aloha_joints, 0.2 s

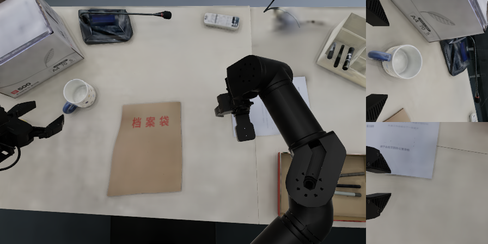R joints -106 -45 119 -68 32 -74 44, 464 -302 78, 0 -4 -100, -19 98 -3, 36. L joints 3 63 21 -128 82 70 9, 466 302 153, 64 -29 -72, -41 -91 0, 108. Camera 295 -196 977, 15 6 -99, 1 -100 -6
[0.060, 1.100, 0.371, -2.229, 1.424, 1.218, 0.161, 1.00, -1.846, -0.781, 2.085, -1.192, 0.561, -1.288, 0.771, 0.33]

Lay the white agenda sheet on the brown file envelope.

[0.060, 1.100, 0.371, -2.229, 1.424, 1.218, 0.161, 1.00, -1.779, -0.730, 2.097, -1.029, 0.646, -1.272, 0.658, 0.34]
